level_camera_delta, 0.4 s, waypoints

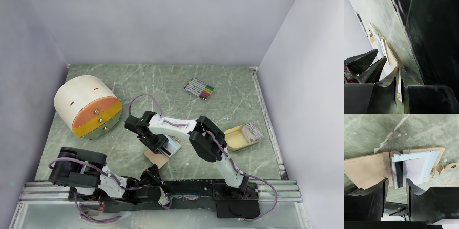R -14 919 373, 14 98 13, 65 -19 73, 33. L -38 937 284, 54 54 65, -37 84 -40, 4. Camera 948, 3 85 52, 100 -4 0

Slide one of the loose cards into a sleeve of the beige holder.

R506501503503500497501 L500500500500500500496
